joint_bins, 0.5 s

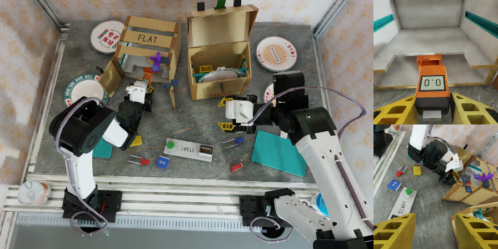R joints 11 69 61 -49 -54 -73, 238 -115 253, 15 86 -48, 94 2 33, 43. L joints -21 123 32 79 -15 -1, 427 156 42, 96 -16 -22, -16 -99 -2, 34. Camera 10 -29 844, 32 2 -95, 3 -100 -1

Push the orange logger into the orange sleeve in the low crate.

128 129 128 128 125 128 114 128 131 134 129 128 129 0
